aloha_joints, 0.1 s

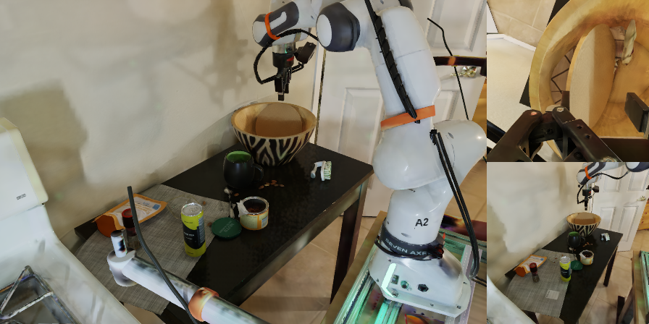R joints -29 36 -10 -79 2 117 -52, 575 -450 224, -2 -8 -100, -23 97 -7, 60. Camera -83 789 778, 48 -71 -52, -83 -56 -1
[-0.506, 0.628, -0.183, -1.384, 0.043, 2.040, -0.914, 0.68]

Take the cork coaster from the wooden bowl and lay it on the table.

[-0.556, 0.711, -0.158, -1.236, 0.101, 1.956, -0.947, 0.68]
